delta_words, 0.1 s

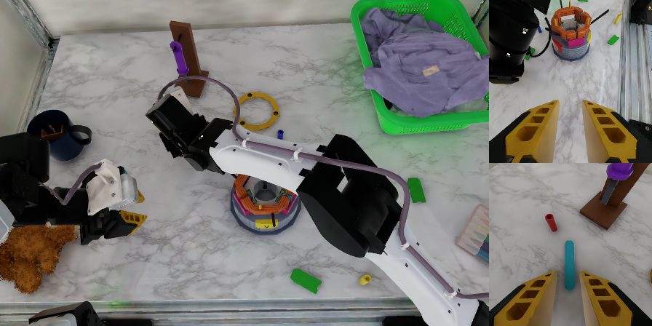R -171 668 426, -34 70 63, 88 0 47, 29. L -207 571 204, 72 67 19, 26 0 -97, 28. Camera 696, -4 89 45, 100 5 0

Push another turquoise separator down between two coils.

R right 1 down 15 away 1 tipright 1 L tipaway 0 open 1
